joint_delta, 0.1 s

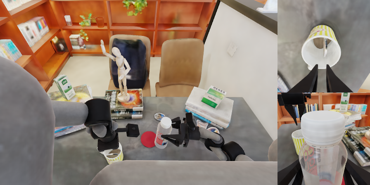R joints 29 51 -8 -121 23 -17 -59, 350 -48 154, 15 98 -9, 99 -15 0, 55. L joints -52 64 -88 -134 19 65 -19, 288 166 144, 1 0 -100, -98 -18 -1, 12. Torso joints 699. Base. Camera 65 60 675, 69 0 -72, 1 -100 1

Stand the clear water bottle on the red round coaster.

R462442454518454531514494 L500500500500500500500499 B500500500
